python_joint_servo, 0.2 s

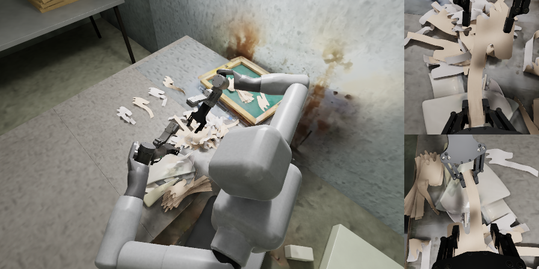R joints -66 89 60 -109 51 20 58, 368 -240 210, 22 69 -69, 95 -30 1, 49. L joints -81 22 86 -90 -56 44 -36, 398 -128 160, -3 -65 -76, -100 4 0, 22. Camera 48 234 1023, 27 -48 -84, -87 -49 0
right.servo_j([-1.158, 1.556, 1.056, -1.908, 0.885, 0.353, 1.009])
right.gripper.move(0.049)
left.servo_j([-1.411, 0.380, 1.505, -1.564, -0.969, 0.767, -0.630])
left.gripper.move(0.022)

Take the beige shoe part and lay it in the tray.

right.gripper.move(0.050)
left.servo_j([-1.421, 0.355, 1.514, -1.534, -0.960, 0.748, -0.655])
left.gripper.move(0.000)
